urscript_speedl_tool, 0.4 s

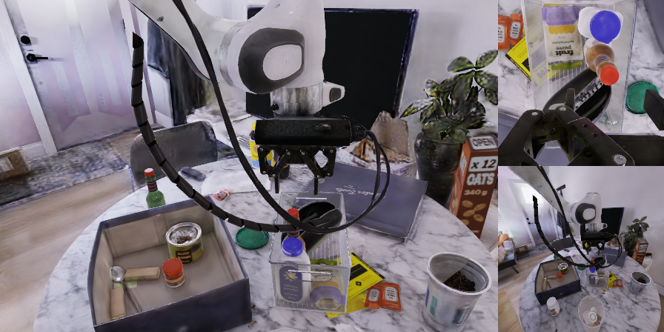R 71 360 569, 1 100 3, -98 0 18, 70. Camera 589, -3 47 88, 100 6 0

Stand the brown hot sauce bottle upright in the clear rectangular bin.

speedl(in_tool([-0.001, 0.000, -0.023, 0.01, 0.00, -0.01]), a=5)
rq_move(0)
